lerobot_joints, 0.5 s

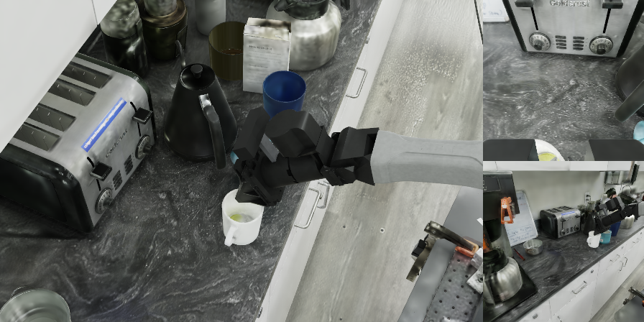R joints 12 109 92 -20 -2 2, 514 119 100, 77 21 -60, 22 -97 -5, 10. Camera 194 686 1072, 30 -52 -80, -86 -51 1
{"j1.pos": 12.1, "j2.pos": 109.2, "j3.pos": 92.5, "j4.pos": -20.1, "j5.pos": -2.4, "j6.pos": 2.0, "grip.pos": 13}

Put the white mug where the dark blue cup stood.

{"j1.pos": 12.1, "j2.pos": 108.4, "j3.pos": 92.0, "j4.pos": -19.5, "j5.pos": -2.4, "j6.pos": 2.1, "grip.pos": 0}
